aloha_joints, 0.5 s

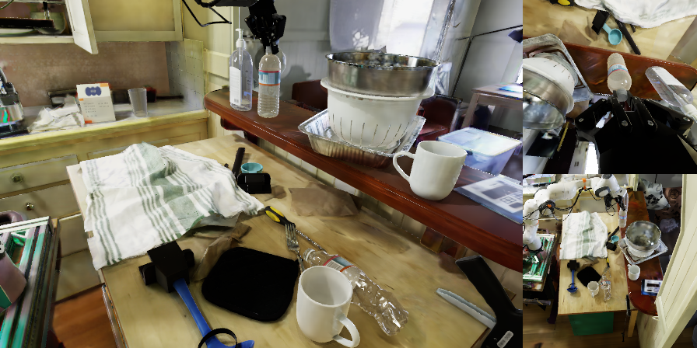R joints 1 18 21 -82 -9 122 4, 711 235 385, 36 11 -93, -32 95 -1, 26. Camera 285 -588 467, 40 79 -46, 90 -43 4
[0.015, 0.314, 0.374, -1.434, -0.165, 2.129, 0.071, 0.30]

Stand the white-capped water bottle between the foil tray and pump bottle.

[0.041, 0.441, 0.378, -1.304, -0.188, 2.114, 0.059, 0.00]
